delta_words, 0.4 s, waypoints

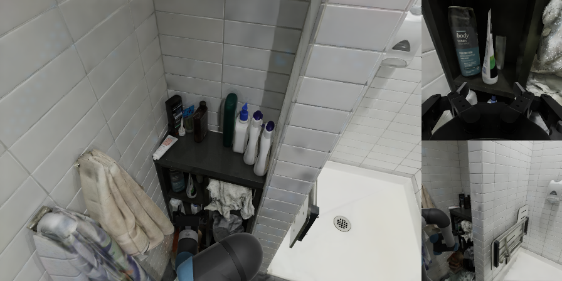R -86 1038 546, 0 30 96, 100 0 0, 85. Camera 924, 0 74 67, 100 0 0

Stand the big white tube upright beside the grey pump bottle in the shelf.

R left 1 up 2 away 1 tipaway 0 open 1
